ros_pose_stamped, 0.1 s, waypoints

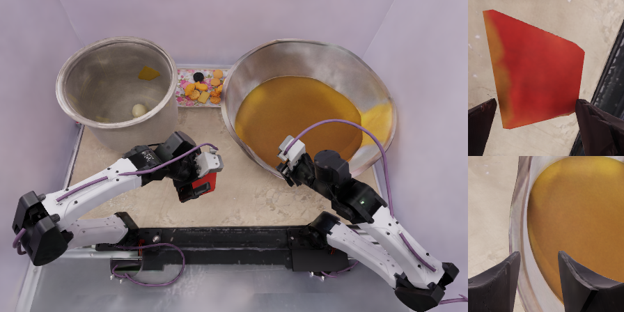R 179 -166 227, 69 57 -45, 72 -64 27, 39. L 152 98 131, 15 -51 -85, -96 -27 0, 84. Camera -172 10 965, 45 -4 -89, -1 -100 4
right_pose: {position: {x: 0.1793, y: -0.1656, z: 0.2265}, orientation: {x: -0.746, y: -0.410, z: -0.515, w: 0.101}}
right_gripper: {position: 0.0388}
left_pose: {position: {x: 0.1524, y: 0.0981, z: 0.1310}, orientation: {x: 0.766, y: -0.581, z: 0.220, w: 0.165}}
left_gripper: {position: 0.0842}

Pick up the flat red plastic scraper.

right_pose: {position: {x: 0.1600, y: -0.1023, z: 0.2219}, orientation: {x: -0.573, y: -0.609, z: -0.540, w: 0.092}}
right_gripper: {position: 0.0387}
left_pose: {position: {x: 0.1457, y: 0.1020, z: 0.1747}, orientation: {x: 0.666, y: -0.668, z: 0.232, w: 0.238}}
left_gripper: {position: 0.0435}
